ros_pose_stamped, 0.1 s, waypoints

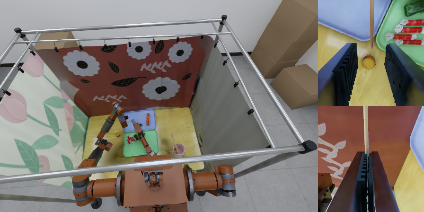R 533 178 142, 90 44 1, 0 1 -100, 1. L 505 255 154, 0 0 -100, -89 -45 0, 25. Camera -95 -21 1298, 55 -2 -83, -6 -100 -1
right_pose: {position: {x: 0.5326, y: 0.1775, z: 0.1420}, orientation: {x: -0.596, y: 0.375, z: -0.371, w: 0.605}}
right_gripper: {position: 0.0010}
left_pose: {position: {x: 0.5047, y: 0.2547, z: 0.1543}, orientation: {x: 0.851, y: -0.526, z: -0.002, w: 0.001}}
left_gripper: {position: 0.0251}

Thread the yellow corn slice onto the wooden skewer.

right_pose: {position: {x: 0.5322, y: 0.1775, z: 0.1424}, orientation: {x: -0.596, y: 0.374, z: -0.371, w: 0.606}}
right_gripper: {position: 0.0000}
left_pose: {position: {x: 0.4777, y: 0.3063, z: 0.1343}, orientation: {x: 0.851, y: -0.525, z: -0.005, w: 0.002}}
left_gripper: {position: 0.0517}
